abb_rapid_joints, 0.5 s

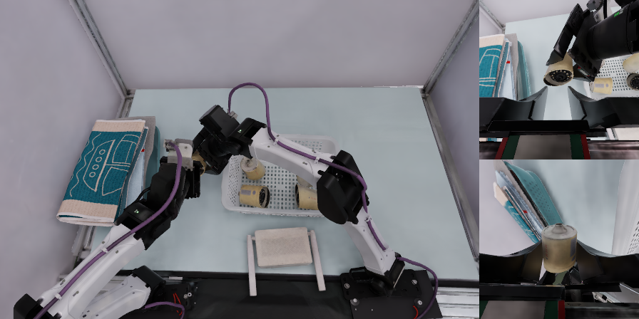R joints 49 128 118 -40 -5 86, 344 173 157, 35 54 -76, -43 -63 -65, 63. L joints -36 52 40 -17 -24 -8, 277 189 196, 89 -13 -44, -18 -98 -7, 45. Camera -171 24 959, 54 3 -84, -5 -100 -6
T_ROB_R: MoveAbsJ [49.0,128.4,118.0,-39.9,-5.4,85.6], vmax, fine, tool0;
T_ROB_R: g_MoveTo 62.8;
T_ROB_L: MoveAbsJ [-35.8,52.2,40.2,-17.2,-23.9,-7.7], vmax, fine, tool0;
T_ROB_L: g_MoveTo 45.3;

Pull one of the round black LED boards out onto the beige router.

T_ROB_R: g_MoveTo 21.4;
T_ROB_L: MoveAbsJ [-33.3,56.0,39.1,-10.1,-19.4,-5.7], vmax, fine, tool0;
T_ROB_L: g_MoveTo 44.9;
